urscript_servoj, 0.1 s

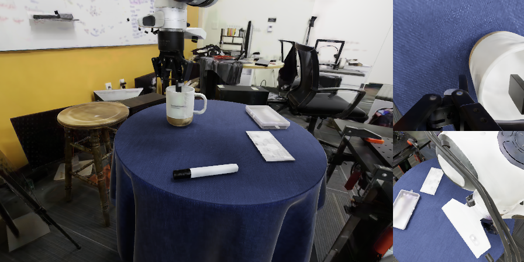R joints 0 49 -3 -77 3 124 -83, 733 -36 105, -2 0 -100, -98 22 2, 46. Camera 467 510 269, 28 -85 -45, -94 -33 5
servoj([-0.0083, 0.8508, -0.0579, -1.3422, 0.0564, 2.1626, -1.4453])
rq_move(123)

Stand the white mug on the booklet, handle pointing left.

servoj([-0.0087, 0.8778, -0.0588, -1.3158, 0.0561, 2.1781, -1.4425])
